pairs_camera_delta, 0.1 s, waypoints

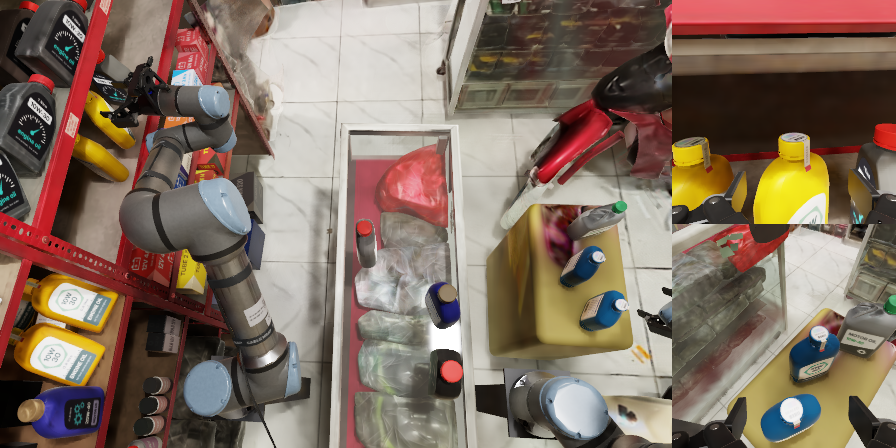R 797 195 1122, -31 -20 93, 80 -59 14, 88. L -585 -319 1132, -97 -8 21, 15 -93 34, 88. Camera 1246, -10 -34 -93

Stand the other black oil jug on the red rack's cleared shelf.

R: position x=+0 y=+0 z=+0 rotation rx=+0.2 ry=-0.3 rz=-0.9 grip=-1 | L: position x=+18 y=+4 z=-15 rotation rx=+0.5 ry=-0.1 rz=+0.2
